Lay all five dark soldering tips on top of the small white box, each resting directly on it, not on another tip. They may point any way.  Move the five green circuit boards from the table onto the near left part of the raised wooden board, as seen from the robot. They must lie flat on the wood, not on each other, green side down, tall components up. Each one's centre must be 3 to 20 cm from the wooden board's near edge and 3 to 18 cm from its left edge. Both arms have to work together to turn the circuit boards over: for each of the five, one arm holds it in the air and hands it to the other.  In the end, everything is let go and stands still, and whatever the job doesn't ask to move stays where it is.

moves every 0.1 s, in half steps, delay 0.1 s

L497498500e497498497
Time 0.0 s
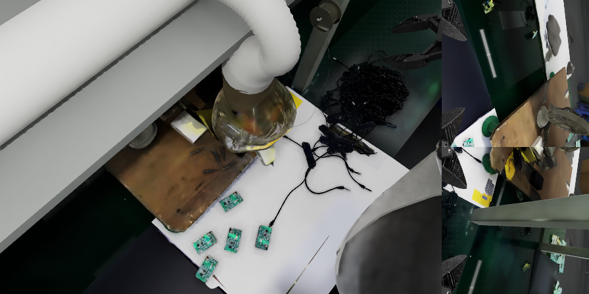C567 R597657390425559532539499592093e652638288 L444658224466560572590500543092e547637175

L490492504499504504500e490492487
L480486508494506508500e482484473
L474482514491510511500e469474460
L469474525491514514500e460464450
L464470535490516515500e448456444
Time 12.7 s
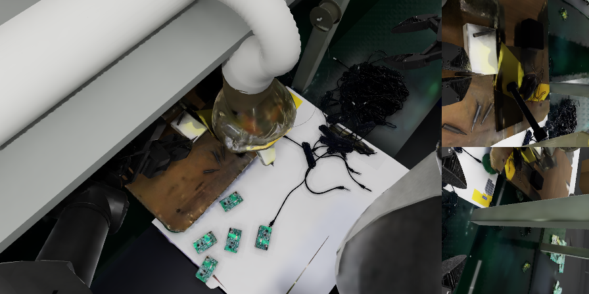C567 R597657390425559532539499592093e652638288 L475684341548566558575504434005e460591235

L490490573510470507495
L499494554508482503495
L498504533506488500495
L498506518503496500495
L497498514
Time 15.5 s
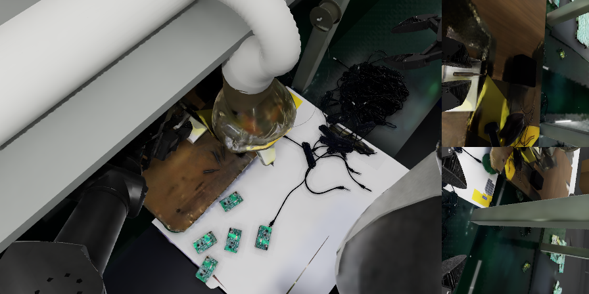C567 R597657390425559532539499592093e652638288 L474685352534564568585510448011e460591237

L506468466499512499500
L521478441497526497500
L532494410496540496509
L541498390492552494509
L540506389492552494513
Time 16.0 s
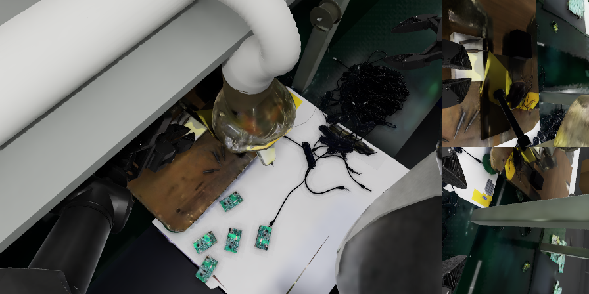C567 R597657390425559532539499592093e652638288 L482680334556564553566505425015e458588232

L534506400493548496509
L525520423494534497508
L518528447496522499500
L510522470496512499500
L504510490
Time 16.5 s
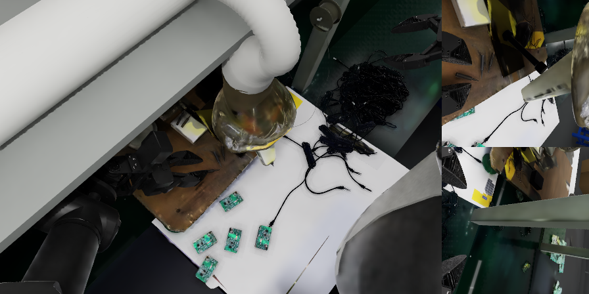C567 R597657390425559532539499592093e652638288 L488682317569564532542500409025e458589230

L500504497
hold
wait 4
L506516503
L511532506
L515534504
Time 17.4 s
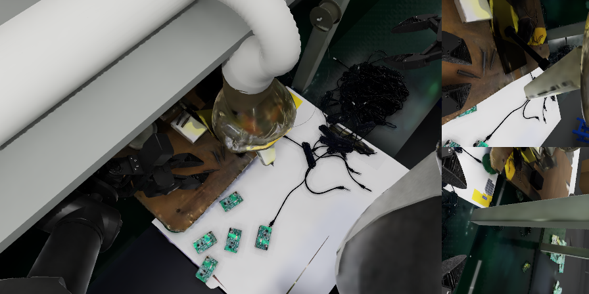C567 R597657390425559532539499592093e652638288 L489686317570564532541500409026e459591231

L513526504
L508518506
L507514504
L504510504
L500508503
